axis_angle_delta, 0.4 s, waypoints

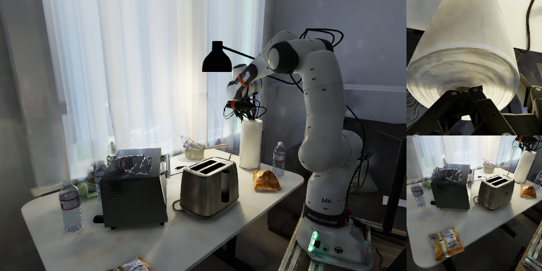R 495 -492 282, 1 -41 -91, 100 2 1, 43. Camera -53 797 567, 53 -80 -26, -83 -55 0

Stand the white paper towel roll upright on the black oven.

position: -0.3 -0.3 16.1; rotation: 0.03 -1.00 0.08 0.4; gripper: 0.2
